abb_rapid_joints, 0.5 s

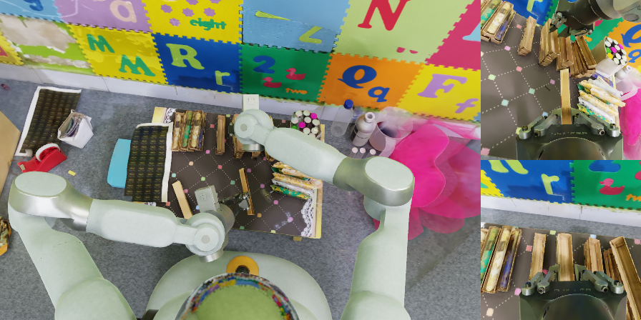R joints 5 76 -65 69 127 -24 51, 630 37 71, 42 15 -90, 13 -99 -11, 27. L joints -2 -49 79 -125 -119 -31 -57, 404 5 113, 60 -30 -74, 12 -88 45, 15. Camera 27 1 1249, 39 2 -92, 7 -100 1
T_ROB_R: MoveAbsJ [5.4,75.6,-65.3,68.9,126.9,-24.3,50.7], vmax, fine, tool0;
T_ROB_R: g_MoveTo 26.9;
T_ROB_L: MoveAbsJ [-1.9,-49.2,79.4,-125.0,-119.0,-30.9,-56.9], vmax, fine, tool0;
T_ROB_L: g_MoveTo 15.3;

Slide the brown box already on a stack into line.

T_ROB_R: MoveAbsJ [5.2,75.8,-65.4,68.6,126.6,-24.2,50.5], vmax, fine, tool0;
T_ROB_R: g_MoveTo 25.4;
T_ROB_L: g_MoveTo 11.6;
